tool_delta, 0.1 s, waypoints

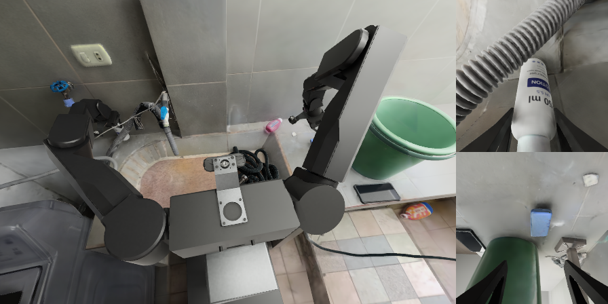R 403 606 587, 43 90 -2, -8 6 99, 64. L -570 674 651, 2 97 26, -100 0 7, 44. Base. Camera 781, 0 81 59, 100 0 0

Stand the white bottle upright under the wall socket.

R500499500501501500501 L502500506500500500514 B500500500
